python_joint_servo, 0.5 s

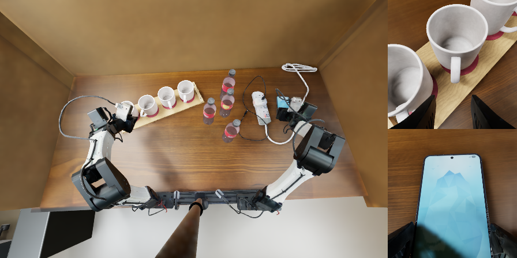R joints -29 125 70 9 -17 -15, 487 -459 13, 72 -7 -69, -10 -100 0, 70. L joints 30 96 60 -21 35 42, 394 366 124, 68 -27 -68, -37 -93 0, 32. Camera 56 25 879, 34 4 -94, 1 -100 -4
right.servo_j([-0.500, 2.179, 1.220, 0.159, -0.290, -0.269])
right.gripper.move(0.070)
left.servo_j([0.528, 1.673, 1.050, -0.374, 0.615, 0.733])
left.gripper.move(0.032)

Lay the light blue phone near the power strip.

right.servo_j([-0.487, 2.193, 1.249, 0.167, -0.274, -0.244])
right.gripper.move(0.028)
left.servo_j([0.522, 1.681, 1.050, -0.376, 0.626, 0.733])
